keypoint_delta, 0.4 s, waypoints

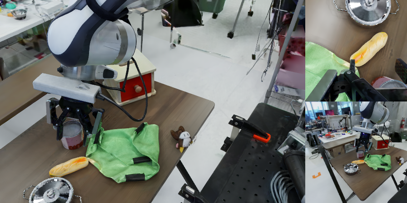R -204 529 476, -17 91 -38, -98 -10 20, 66. Camera 610, 0 64 77, 100 0 0

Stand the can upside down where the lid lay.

R506512570475473447468476490
